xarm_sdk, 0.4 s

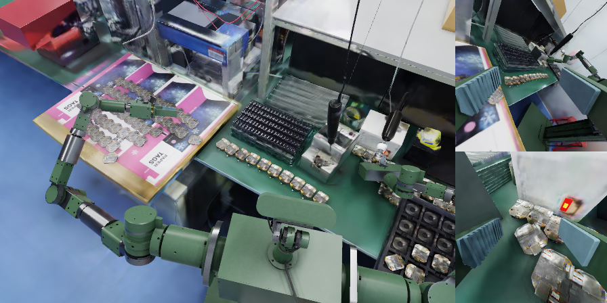R 579 -334 60, 82 13 -56, 16 -99 0, 74. L 494 458 248, 32 -91 -25, -69 -41 60, 80. Camera -264 66 1119, 58 14 -80, 23 -97 0
right.set_servo_cartesian([579.3, -334.1, 60.3, 179.9, -55.7, 9.4])
right.set_gripper_position(736)
left.set_servo_cartesian([494.1, 458.0, 247.5, 113.0, -49.6, 1.3])
left.set_gripper_position(790)

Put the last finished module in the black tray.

right.set_servo_cartesian([579.1, -333.3, 33.0, 179.1, -55.8, 10.0])
right.set_gripper_position(601)
left.set_servo_cartesian([493.2, 454.4, 245.9, 113.3, -49.4, 0.7])
left.set_gripper_position(793)
